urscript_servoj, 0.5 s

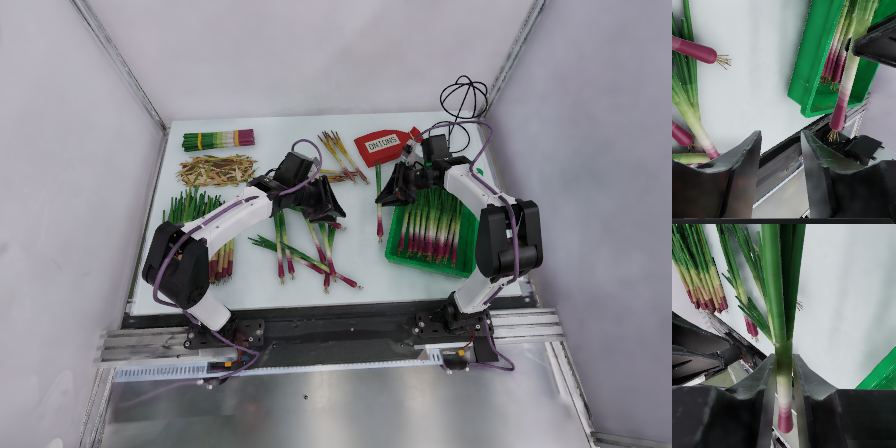R joints 8 96 66 -34 -42 29, 324 -129 133, 23 72 -66, -8 -66 -75, 13. L joints -36 94 68 -27 22 -50, 274 -1 150, 24 -64 -73, 3 -75 67, 34. Camera -169 13 963, 45 -1 -89, -5 -100 -1
servoj([0.1416, 1.6746, 1.1582, -0.5933, -0.7405, 0.5107]) # right
rq_move(217) # right
servoj([-0.6290, 1.6371, 1.1934, -0.4715, 0.3895, -0.8790]) # left
rq_move(155) # left

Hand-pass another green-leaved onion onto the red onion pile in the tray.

servoj([0.0904, 1.6782, 1.3612, -1.0153, -0.2897, 0.3790]) # right
rq_move(223) # right
servoj([-0.7319, 1.8145, 1.4977, -0.9705, 0.0320, -0.8277]) # left
